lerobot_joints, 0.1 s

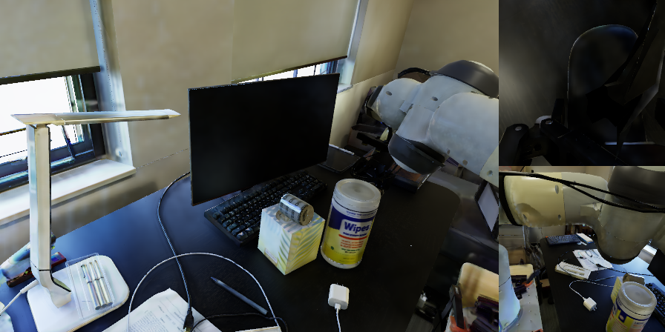R joints -17 80 -64 -74 87 84 37, 456 -473 35, 20 47 -86, 85 -52 -9, 88. Camera 235 516 616, 50 -72 -48, -80 -60 7
{"j1.pos": -16.6, "j2.pos": 80.3, "j3.pos": -63.9, "j4.pos": -73.9, "j5.pos": 86.6, "j6.pos": 84.1, "j7.pos": 37.4, "grip.pos": 100}

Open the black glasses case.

{"j1.pos": -16.0, "j2.pos": 79.9, "j3.pos": -64.2, "j4.pos": -75.3, "j5.pos": 86.6, "j6.pos": 84.0, "j7.pos": 36.7, "grip.pos": 100}
